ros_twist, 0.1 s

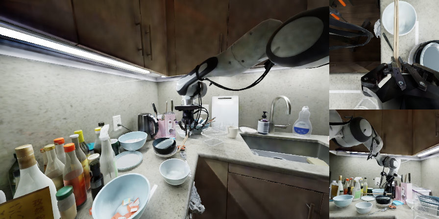R 667 -69 311, -20 28 -94, 88 47 -5, 12. Camera 260 403 572, 79 -59 -15, -60 -80 -5

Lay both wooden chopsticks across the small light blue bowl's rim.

twist: {linear: {x: -0.023, y: 0.138, z: -0.039}, angular: {x: 0.09, y: 0.00, z: 0.41}}
gripper: {position: 0.000}
